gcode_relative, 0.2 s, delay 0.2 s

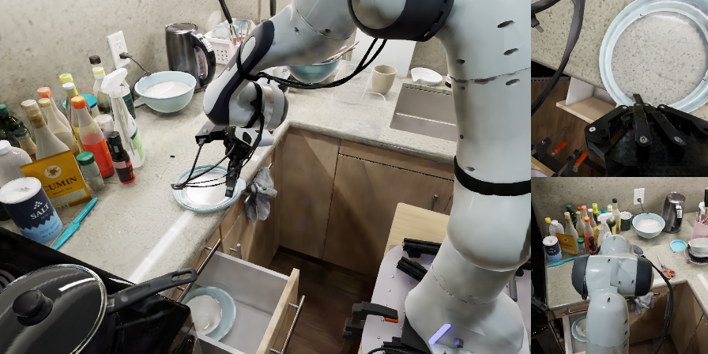R 553 -119 19, 10 33 -94, 35 -90 -27, 0. Camera 167 482 674, 32 -69 -65, -91 -42 0

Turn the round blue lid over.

G91 G1 X0.7 Y0.2 Z0.1 A0.0 B0.0 C0.0 S0.2
